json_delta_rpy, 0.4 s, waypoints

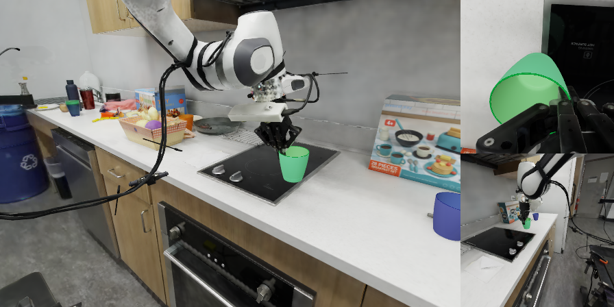R 718 -75 102, 25 -12 -96, -1 99 -12, 4. Camera 159 -368 350, 71 60 -37, 65 -76 -1

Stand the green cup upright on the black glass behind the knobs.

{"arm": {"position": {"x": 54.7, "y": 78.2, "z": -9.2}, "rotation": {"roll": 0.2, "pitch": 0.5, "yaw": -0.2}, "grip": 0.00}}
